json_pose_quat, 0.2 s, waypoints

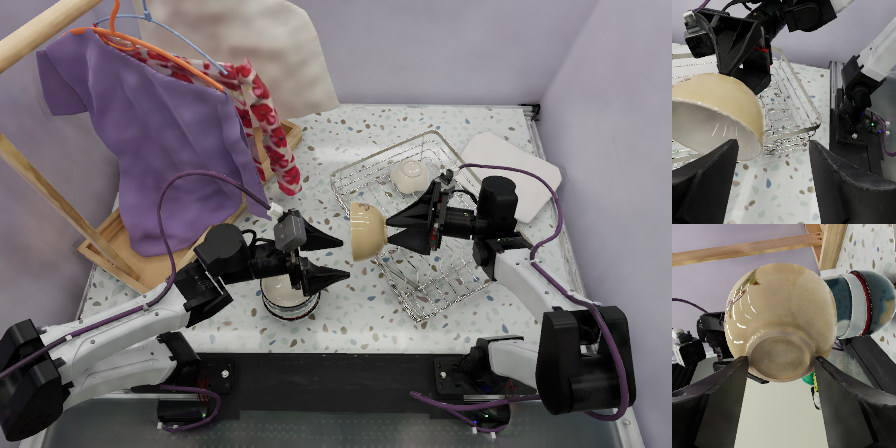R 233 -109 220, 26 95 -15, -12 -12 -99, 57. L 156 -9 255, 20 -98 1, -98 -20 7, 59. Camera -164 0 952, 48 0 -87, 0 -100 0
{"right": {"position": [0.233, -0.109, 0.220], "rotation": [0.651, -0.746, 0.130, -0.060], "gripper": 0.057}, "left": {"position": [0.156, -0.009, 0.255], "rotation": [0.469, 0.562, -0.425, 0.533], "gripper": 0.059}}

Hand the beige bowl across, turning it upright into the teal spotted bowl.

{"right": {"position": [0.223, -0.094, 0.251], "rotation": [0.687, -0.719, 0.079, -0.069], "gripper": 0.016}, "left": {"position": [0.155, -0.009, 0.257], "rotation": [0.468, 0.562, -0.423, 0.535], "gripper": 0.060}}
